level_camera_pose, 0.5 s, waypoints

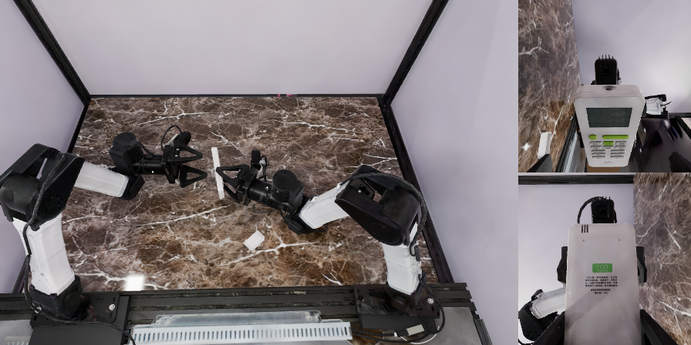R -82 685 409, -92 0 40, 0 100 1, 55. L -142 684 440, 100 -1 -3, 0 -100 1, 92. Camera 838, 2 85 53, 100 -2 0
R479671352408500540500600501055 L464671360600499497500400501092

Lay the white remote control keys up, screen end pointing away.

R479672352408501540501600500037 L470671362600499500499400500091
